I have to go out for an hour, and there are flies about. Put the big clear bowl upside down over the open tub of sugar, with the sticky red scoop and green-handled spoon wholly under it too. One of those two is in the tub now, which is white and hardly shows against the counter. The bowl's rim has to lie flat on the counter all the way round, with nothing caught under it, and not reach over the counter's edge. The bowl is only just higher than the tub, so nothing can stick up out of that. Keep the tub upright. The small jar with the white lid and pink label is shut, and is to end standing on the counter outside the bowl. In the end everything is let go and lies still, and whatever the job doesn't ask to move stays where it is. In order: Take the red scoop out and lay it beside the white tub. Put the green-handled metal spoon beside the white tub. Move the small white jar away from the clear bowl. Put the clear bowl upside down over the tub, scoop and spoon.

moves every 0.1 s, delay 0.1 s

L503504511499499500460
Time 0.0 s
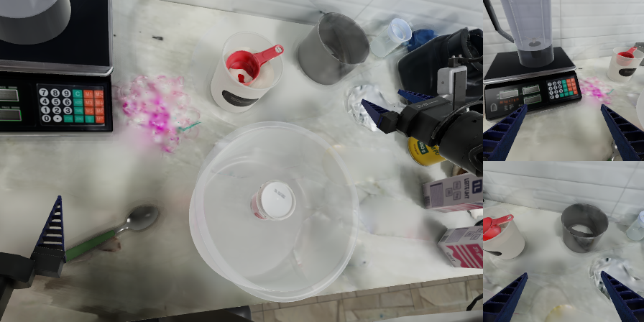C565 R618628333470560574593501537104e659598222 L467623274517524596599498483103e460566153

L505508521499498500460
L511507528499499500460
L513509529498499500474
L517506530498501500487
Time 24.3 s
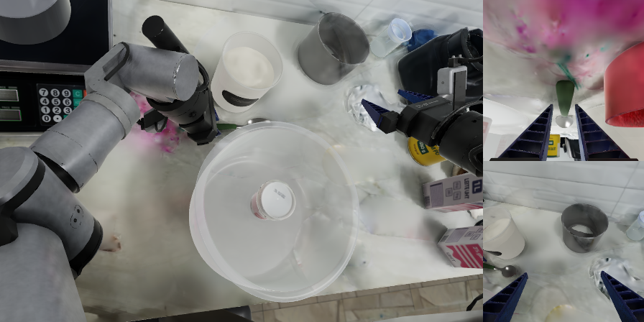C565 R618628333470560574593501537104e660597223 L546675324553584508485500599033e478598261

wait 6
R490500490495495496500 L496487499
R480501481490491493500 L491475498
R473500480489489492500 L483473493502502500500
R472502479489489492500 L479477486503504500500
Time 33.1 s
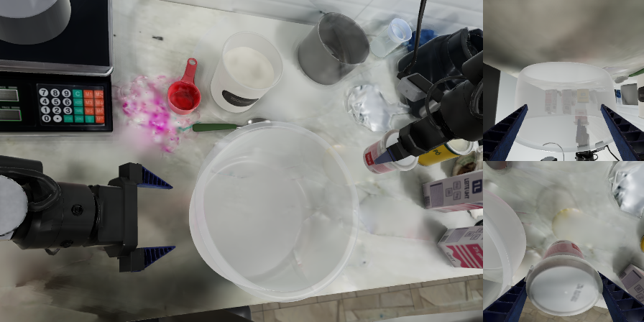C565 R625634303500600500591500542088e663547260 L520655270581558508490499600103e440594206

R519528507500509500490
R519530507500509500490
R516530506500509500490
R515531505499509500490
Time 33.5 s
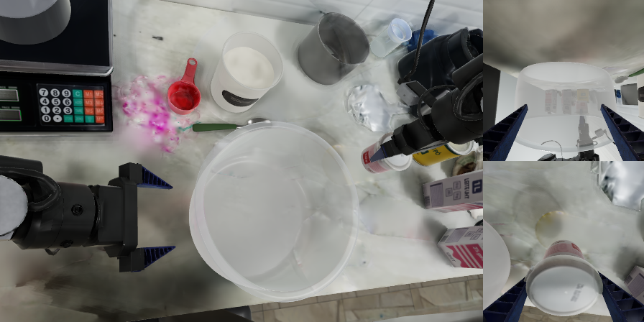C565 R633646306500600500596500529088e664551259 L520655270581558508490499600103e440594206

R512530505499508500490
R509519503500505500490
R505516501500503500490
R503517502500503500490
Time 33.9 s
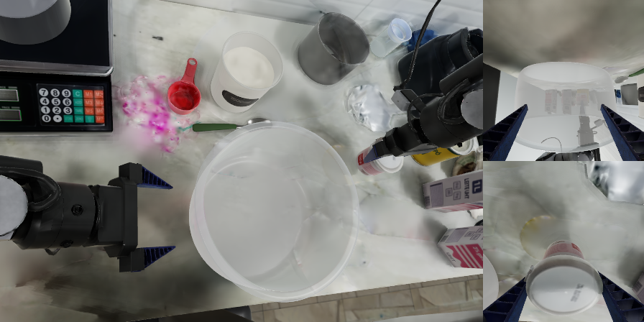C565 R637656308500600500598500520088e663557261 L520655270581558508490499600103e440594206

R503518500
R503514501
R502508500500501500490
R501507500
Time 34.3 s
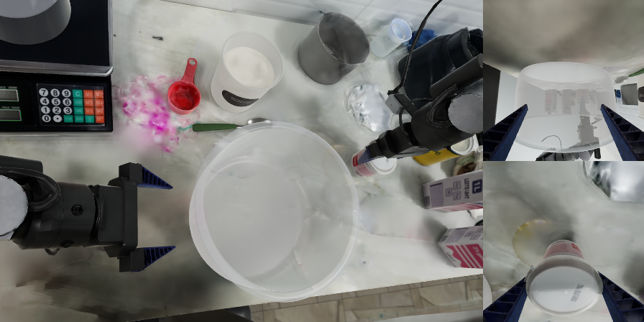C565 R638662308500600500598500518088e662560261 L520655270581558508490499600103e440594206

R501507500
R500508499
R500507500
R500507500
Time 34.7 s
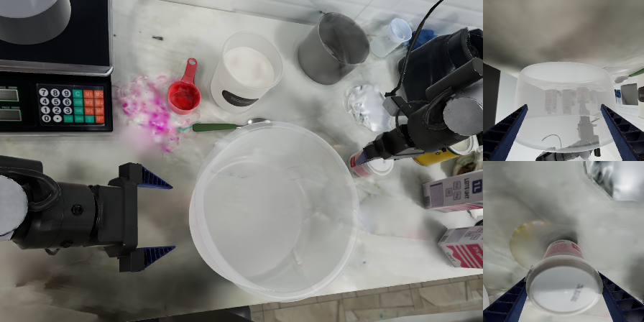C565 R638664308500600500598500517088e661561262 L520655270581558508490499600103e440594206

R501507500
R501506500
R501503500500500500515
R500501499500500500515
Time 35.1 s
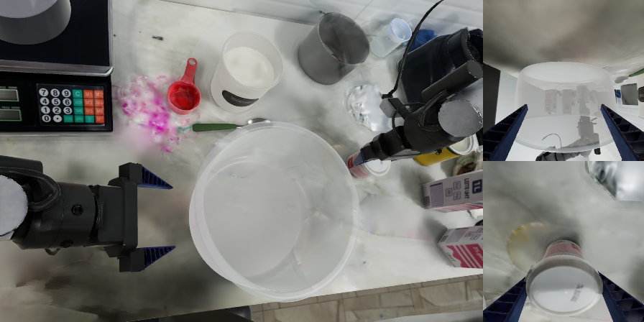C565 R638666308500600500598500517089e661562262 L520655270581558508490499600103e440594206

R500501499500500500513
hold
hold
hold
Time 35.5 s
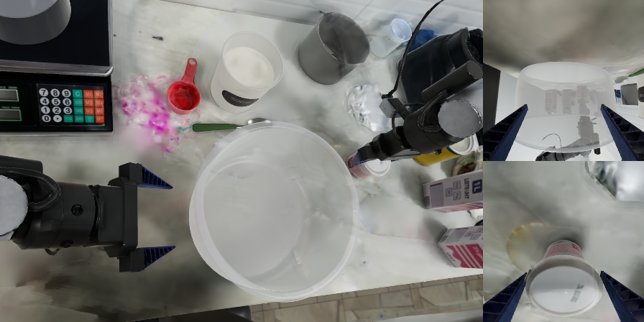C565 R638667308500600500598500517102e662561262 L520655270581558508490499600103e440594206

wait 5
R500489500
R500477500
R499467502502500502500
R498464501502500504500
R496471491504499509460
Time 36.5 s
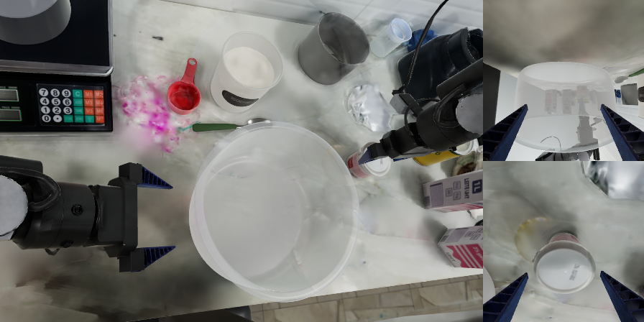C565 R638656307497600500599503517102e665555257 L520655270581558508490499600103e440594206

R492478483507498514460
R492487472506498515460
R489491471506499515460
R487498471506499515472
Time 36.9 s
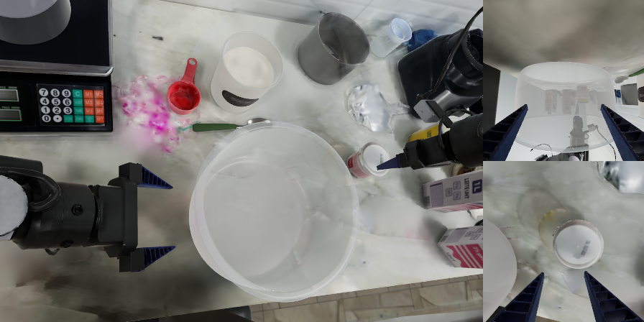C565 R634649298475596510595523521042e670545245 L520655270581558508490499600103e440594206

R486502473507498515488
R485509473506498516500
R486513476505499515500
R493510485502501508500
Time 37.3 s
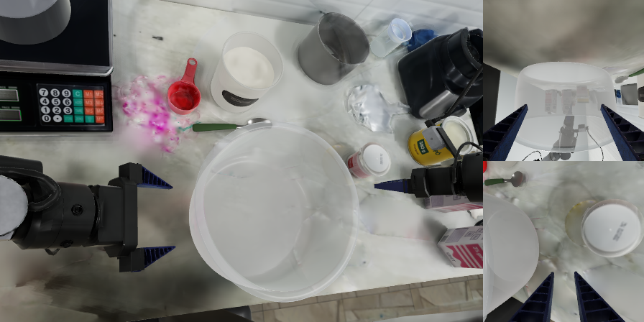C565 R627650289454587517587541527030e672539238 L520655270581558508490499600103e440594206

R495509490502500506500
R490508493504499509500
R491511491502500508500
R494509493501500506500
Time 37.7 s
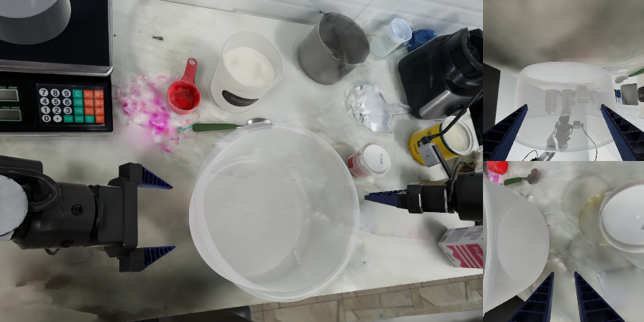C565 R623655284443579520581551530030e673542236 L520655270581558508490499600103e440594206

R494506496502500506500
R495505498502500506500
R496505499502500505500
R497504500502499504500
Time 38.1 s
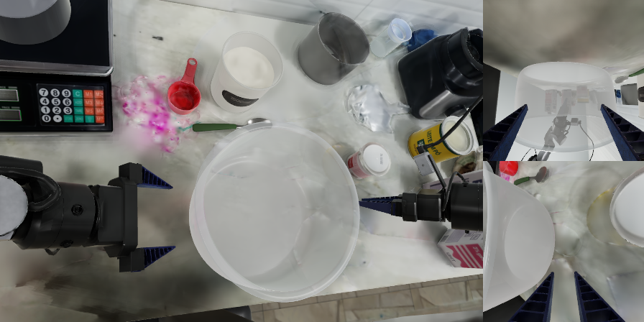C565 R620657282436574522576557532030e674547236 L520655270581558508490499600103e440594206

R496503499502499505500e503515491
R496503500502500505500e503518487
R498503500502501504500
R499501502
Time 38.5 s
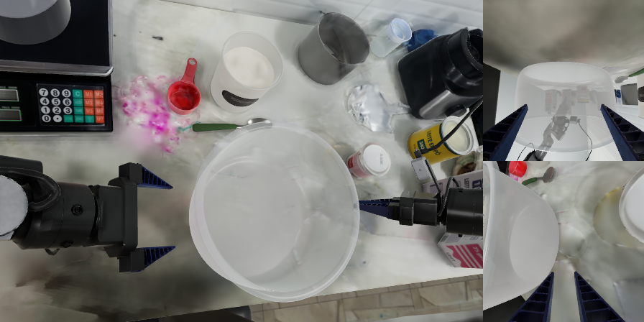C565 R618658281431569523572561534030e675551233 L520655270581558508490499600103e440594206

hold
R500499502
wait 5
R491503500 L509503501
R482506499 L518506502
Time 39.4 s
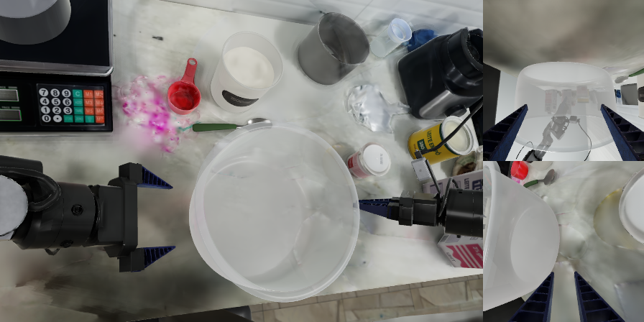C565 R618659282431569523572561534030e675553232 L521655270581558508490499600103e441595207

R475506497 L525506502
R475506497 L524506503
R480503497e500512495 L519503502
R485500498e500510494 L514500501
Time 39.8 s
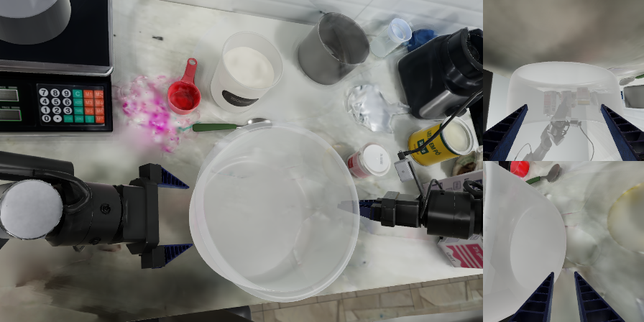C565 R610661281431569523572561534030e675556232 L529658271581558508490499600103e443598209

R489498499 L510498501
R490497498 L509497501
R492497497 L508497501
R493496497 L507497500
